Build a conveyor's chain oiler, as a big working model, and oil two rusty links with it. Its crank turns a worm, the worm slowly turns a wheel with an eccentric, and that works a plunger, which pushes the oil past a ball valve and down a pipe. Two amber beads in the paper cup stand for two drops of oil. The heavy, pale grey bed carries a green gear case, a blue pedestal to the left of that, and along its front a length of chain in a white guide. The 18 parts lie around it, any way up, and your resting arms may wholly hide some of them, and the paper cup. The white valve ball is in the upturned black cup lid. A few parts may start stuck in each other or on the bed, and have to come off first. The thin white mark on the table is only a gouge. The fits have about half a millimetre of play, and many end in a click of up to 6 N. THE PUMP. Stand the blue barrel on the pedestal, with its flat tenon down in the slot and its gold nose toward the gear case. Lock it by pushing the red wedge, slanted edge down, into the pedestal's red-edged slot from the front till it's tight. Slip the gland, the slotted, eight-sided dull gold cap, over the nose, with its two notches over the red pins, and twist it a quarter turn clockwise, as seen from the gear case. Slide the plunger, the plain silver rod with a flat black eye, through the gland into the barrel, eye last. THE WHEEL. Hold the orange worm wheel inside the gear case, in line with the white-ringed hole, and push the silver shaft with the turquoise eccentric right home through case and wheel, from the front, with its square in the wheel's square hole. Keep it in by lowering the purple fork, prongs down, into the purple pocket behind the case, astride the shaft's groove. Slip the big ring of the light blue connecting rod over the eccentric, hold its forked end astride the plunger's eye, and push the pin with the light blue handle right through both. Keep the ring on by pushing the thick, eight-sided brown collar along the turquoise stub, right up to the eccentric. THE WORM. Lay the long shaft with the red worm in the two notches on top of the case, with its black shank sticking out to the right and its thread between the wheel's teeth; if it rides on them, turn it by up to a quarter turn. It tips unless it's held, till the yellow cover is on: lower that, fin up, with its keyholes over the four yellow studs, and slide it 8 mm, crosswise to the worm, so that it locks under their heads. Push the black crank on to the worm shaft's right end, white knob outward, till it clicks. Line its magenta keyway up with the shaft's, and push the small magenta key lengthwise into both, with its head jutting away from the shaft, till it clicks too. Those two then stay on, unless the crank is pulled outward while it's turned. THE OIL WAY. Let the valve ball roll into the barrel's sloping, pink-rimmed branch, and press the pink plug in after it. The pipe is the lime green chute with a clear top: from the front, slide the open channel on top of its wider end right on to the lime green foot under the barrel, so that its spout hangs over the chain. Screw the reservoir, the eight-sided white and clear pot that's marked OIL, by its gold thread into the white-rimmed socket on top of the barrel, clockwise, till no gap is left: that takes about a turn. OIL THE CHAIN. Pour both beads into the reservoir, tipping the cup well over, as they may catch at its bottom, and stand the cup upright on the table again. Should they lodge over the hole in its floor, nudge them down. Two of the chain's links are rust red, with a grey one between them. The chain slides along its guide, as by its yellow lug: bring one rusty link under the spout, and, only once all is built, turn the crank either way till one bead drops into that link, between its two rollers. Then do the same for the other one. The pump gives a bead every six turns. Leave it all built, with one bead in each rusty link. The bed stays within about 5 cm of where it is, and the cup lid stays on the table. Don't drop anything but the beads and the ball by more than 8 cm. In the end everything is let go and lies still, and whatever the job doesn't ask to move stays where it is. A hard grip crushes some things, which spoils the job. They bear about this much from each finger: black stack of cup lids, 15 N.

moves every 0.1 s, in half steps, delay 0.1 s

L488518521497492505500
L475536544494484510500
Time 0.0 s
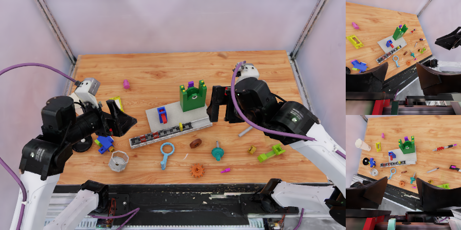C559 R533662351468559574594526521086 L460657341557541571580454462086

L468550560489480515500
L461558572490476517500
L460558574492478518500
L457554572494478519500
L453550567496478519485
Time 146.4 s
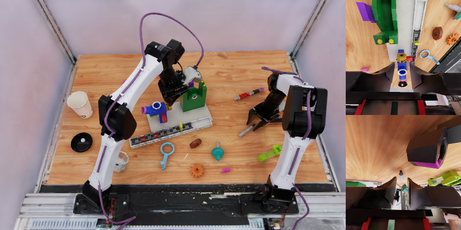C559 R578737372479596484557499418032 L492704388526596500528492404045

R496508500
R496504500
R497504498
hold
hold
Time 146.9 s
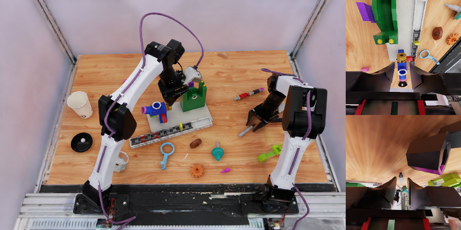C559 R578738372479596484557500418032 L492704388526596500528492404045

R500496504
R500496504
hold
hold
R498504499
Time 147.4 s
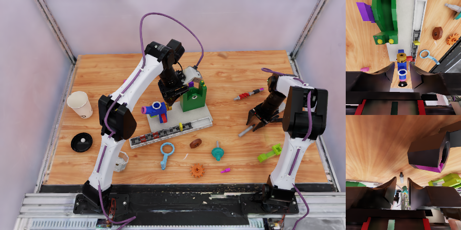C559 R578738373479597487557501418032 L492704388526596500528492404045

R498506499
R498508499
R498510499
R497510498
R497510498
R498508496497500501469
R498508496496500500469
R498508496496500500480
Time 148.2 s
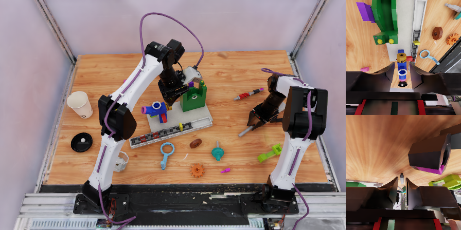C559 R578738373479597487557502418017 L492704388526596500528492404045

R498508496496500500489
R498508496496500500489
R498506496496500500489
R498506496
R499506497
R499506497
R499506497
R499506497
R499506497
R499506497
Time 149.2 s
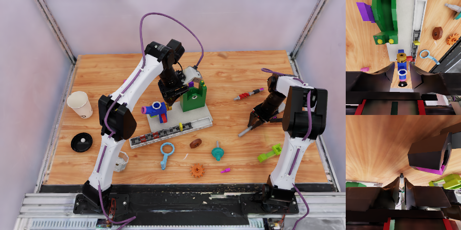C559 R578738373479597487557501418012 L492704388526596500528492404045

R499506497
R499506497
R498506499
R498506499
R498506499
R498506499
R498506499
R498506499500498500514
R498506499500498500511
R498506499500498500510
R502496504
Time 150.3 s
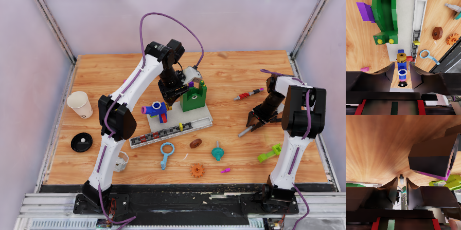C559 R577740372478596484557500418023 L492704388526596500528492404045

R506492506
R506492506
R504494505
R502496504
R502498504
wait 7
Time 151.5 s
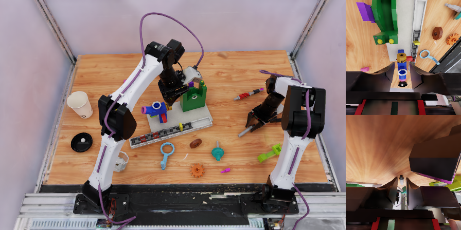C559 R577740372478596485558500418023 L492704388526596500528492404045

hold
hold
R502500501503500499478
R502498501501502498478
R502500501500502500486
R501500503500500500489
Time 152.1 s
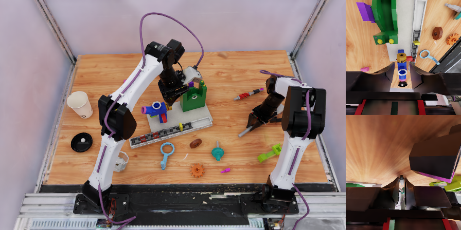C559 R577740372478597486558501418013 L492704388526596500528492404045

R502500501500500500489
R502500501500500500489
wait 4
R500474500 L469476501497496485500
R500450500 L438452500493492471500
R485414514511502497490 L412430494491492456500
R471380527522506494490 L401414492494492446500
R453386535533508494490 L419426482496498445540
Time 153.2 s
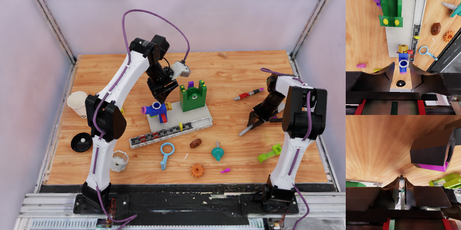C559 R577736373480597489558502418013 L481697388536593500534487407045

R436406535537508496490 L442446469497504448540
R438442529531510499490 L462464469499508453531
R439468527531512502490 L468472468501508454500
R439480527530514503490 L461470467503504454500
R442480529532512504490 L460470468506502457500
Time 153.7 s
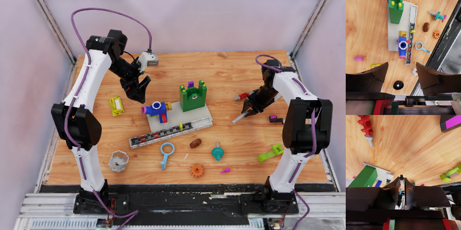C559 R568721380483598511556519419013 L465686383558581503534479408085

R435468537539512508490 L455468466511500456500
R433464541543512513490 L455468461515500453500
R439468535537512512490 L466478462513500457500
R432460535541512516490 L460480461517498457500
R425454536544512520490 L462484458520496456500
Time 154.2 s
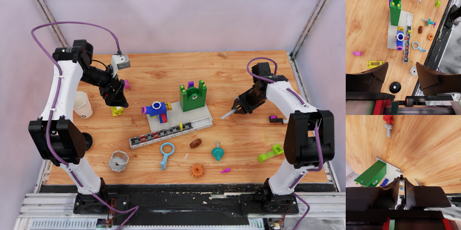C559 R557717383481593532551537423013 L451680376573567513536479409085

R436462528538510519490 L474490465517498461500
R429450529542508524490 L470492460522492462500
R425442531544508527490 L472494456526490462500
R438454525537506523490 L482502462520494465500
R429444520539506529490 L476500466525488468500
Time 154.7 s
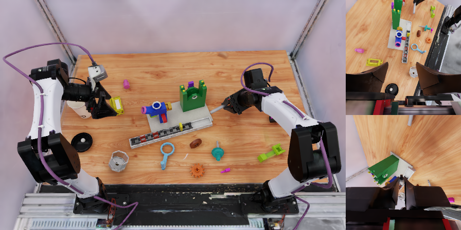C559 R546711386475582552544557431013 L442679367581553527541483410085

R426436520543506534490 L478506465528486467500
R438448516534504529490 L487512465519488470500
R429438513539502533490 L481512464527482472500
R425428515543502538490 L484514463532480472500
R440442509534502533490 L492516470524484474500
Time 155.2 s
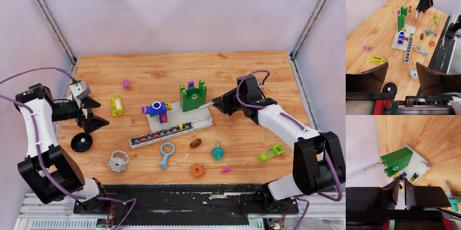C559 R535705386465567566534574442013 L435682360581539543549493413085

R429440508536498539490 L489520471524478477500
R423434514540498543490 L492522470528474479500
R420470524535498540490 L497522473522480478500
R421498534529496535490 L496506491516486484500
R435520550524500527490 L505492507511498485500
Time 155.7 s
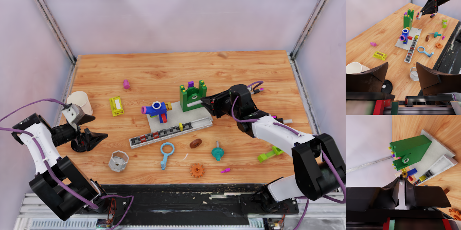C559 R523701386454548575520587456013 L431687352575528560562502421085

R448534547519500520490 L509494508504500481500
R457526535516500516490 L509496505501498482500
R464512528517500514490 L510498503499498481500
R469506522514500512490 L510500503496498482500
R472504517513498510490 L506500501496500486500
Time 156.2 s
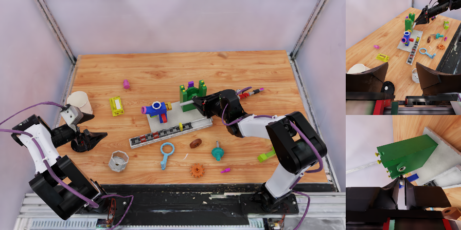C559 R516712393452542577514590459013 L431687353575524561562504422085

R475504511509498508490 L504500500496500491500
R476504510509498508490 L504498498
R477502508509498508490 L504498498
R477500508508498507490
R475496504507498508490
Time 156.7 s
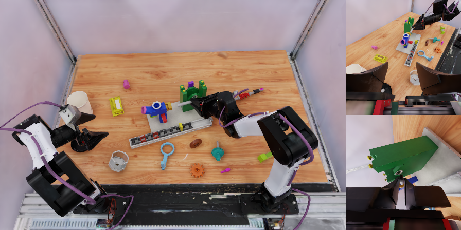C559 R515715394452540578514591461013 L432687353576520561563499422085

R472490500507498508490
R472486500507498508490
R477486501508498507490
R482488504506498506490
R485488506506498506490
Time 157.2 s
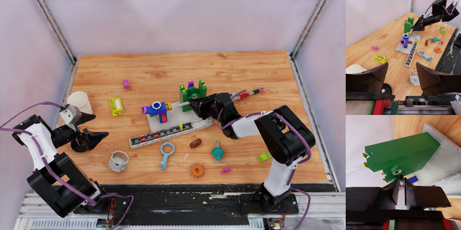C559 R513716394451540578513591462013 L432686353576520561563500422085

R485490506506498506490
R484490505506498506490
R486490504506498506490
R489488503504498505490
R493486505
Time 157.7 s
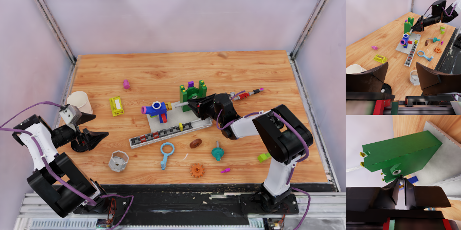C559 R512716394451538578512592463013 L432686353576520561563499422085

R497488505
R498492503
R496494502
R498494503
R499496502
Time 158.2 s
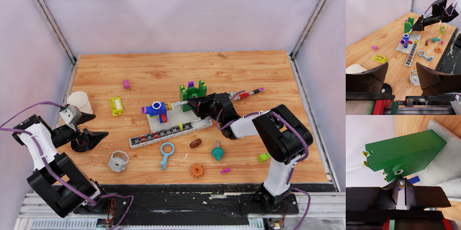C559 R511715395450537579511593464013 L432686353576520561563500422085

hold
hold
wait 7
R495502497
R490502494
R483500493501498503490
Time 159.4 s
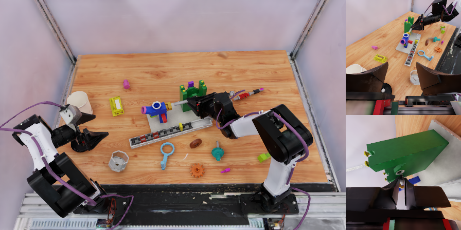C559 R511714395450536579511593464013 L432687353576521561563500422085

R483500493
R490498497
R493500501
R495500502
R495500502
R495500502
R496498500
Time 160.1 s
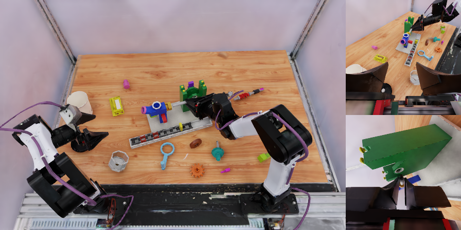C559 R509715394449537578511593464013 L432687353576521561563500422085

R496496500
R497494501
hold
hold
hold
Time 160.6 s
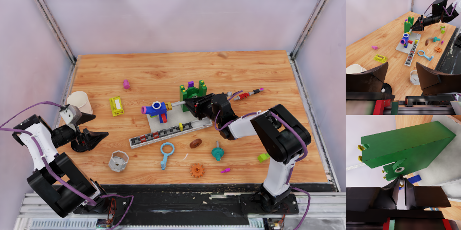C559 R508714394448535578510593465013 L432687353576521561563500422085

R502502501
R499504502
R499504502
R497504501
hold
hold
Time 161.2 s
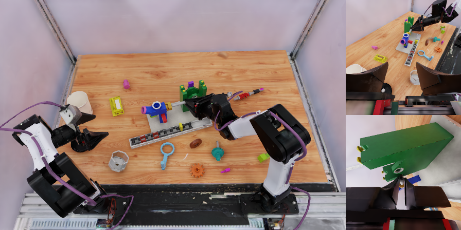C559 R509715394449536578510593464013 L432687353576521561563500422085

hold
R497496501
R496496500
R496496500
hold
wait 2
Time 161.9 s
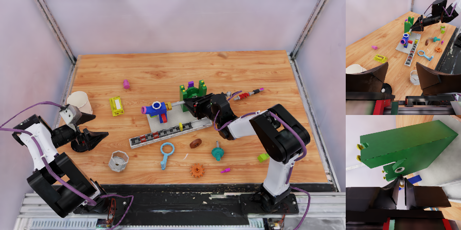C559 R508714394448535578510593465013 L432687353576521561563500422085

hold
R498502499
R495502497
R490502497
R489502496
R487502495
R484502496
R484502496
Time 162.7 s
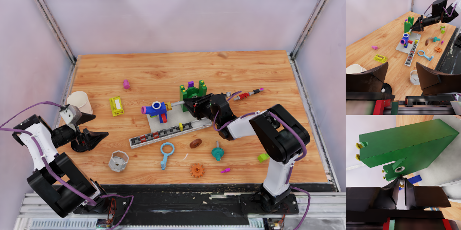C559 R507714394449535578510593465013 L432687353576521561563500422085

R487502495
hold
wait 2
R490502497
R479502493
R469502489
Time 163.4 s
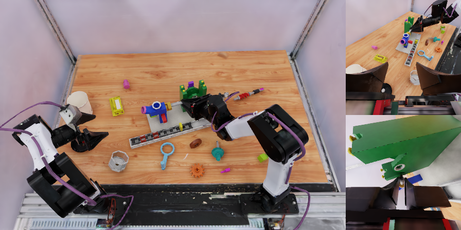C559 R505714393449535578510593465013 L432687353576521561563500422085

R464502487
R469502489
R473502491
R477502492
R485502494
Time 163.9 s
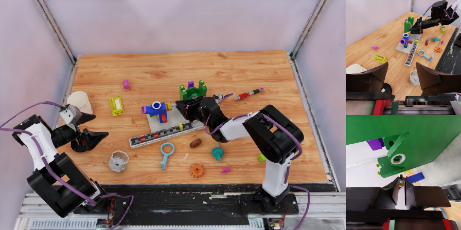C559 R499714391449535579510593465013 L432687353576521561563500422085

R487502495
R487502495
R481502494
R482502495
R489502496
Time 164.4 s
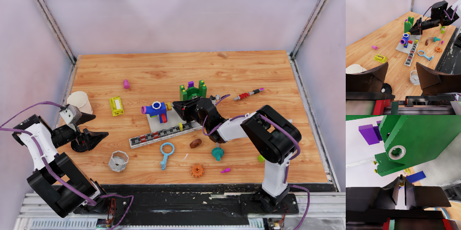C559 R496714390449535579510593465013 L432687353576521561563500422085

R495502497
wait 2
R498500499
R500500500
R500500500500500500516
R502500501500500500516
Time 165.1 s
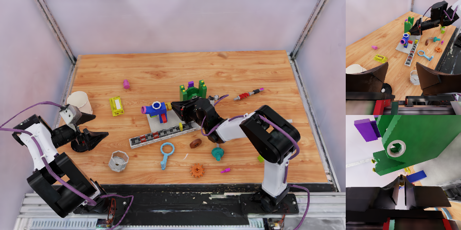C559 R495714390449535578510593465013 L432687353576521561563500422085

R502500501500500500515
hold
hold
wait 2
R506502501501514494500
R512502502501528489500
